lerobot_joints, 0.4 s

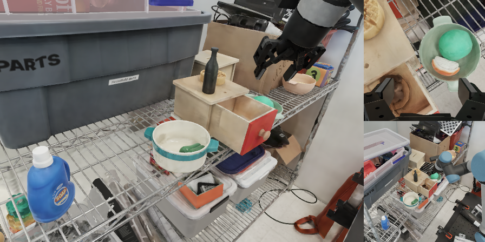R joints -208 -67 116 -165 -89 4, 610 -164 174, 39 -19 -90, -52 -85 -5, 68. Camera 357 366 356, 61 -60 -52, -66 -75 8
{"j1.pos": -207.6, "j2.pos": -66.7, "j3.pos": 116.5, "j4.pos": -164.9, "j5.pos": -89.2, "j6.pos": 4.5, "grip.pos": 80}

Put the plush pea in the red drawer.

{"j1.pos": -206.8, "j2.pos": -54.7, "j3.pos": 98.4, "j4.pos": -145.6, "j5.pos": -99.7, "j6.pos": 37.0, "grip.pos": 80}
